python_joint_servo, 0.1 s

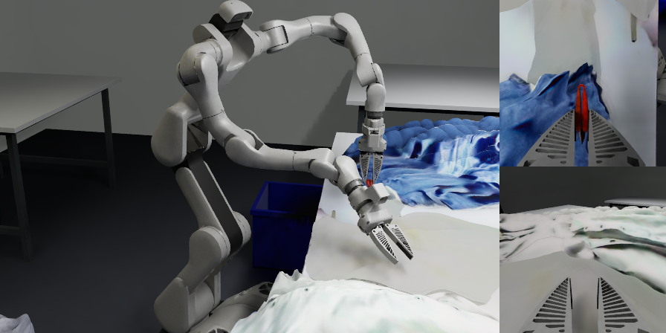R joints -31 8 -9 -73 15 -24 -46, 747 -258 78, 76 -44 -48, -50 -87 1, 47. L joints -61 60 138 -112 -59 50 -25, 447 280 68, 3 -8 -100, -92 -38 0, 21. Base. Camera 1153 -1718 878, -50 80 -34, 85 53 0
right.servo_j([-0.548, 0.134, -0.158, -1.281, 0.269, -0.421, -0.798])
right.gripper.move(0.047)
left.servo_j([-1.064, 1.043, 2.405, -1.962, -1.028, 0.865, -0.442])
left.gripper.move(0.021)
base.move(0.000, 0.000, 0.000)

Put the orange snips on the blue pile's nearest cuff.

right.servo_j([-0.543, 0.133, -0.158, -1.273, 0.269, -0.418, -0.798])
right.gripper.move(0.048)
left.servo_j([-1.061, 1.043, 2.405, -1.958, -1.026, 0.861, -0.443])
left.gripper.move(0.011)
base.move(0.000, 0.000, 0.001)
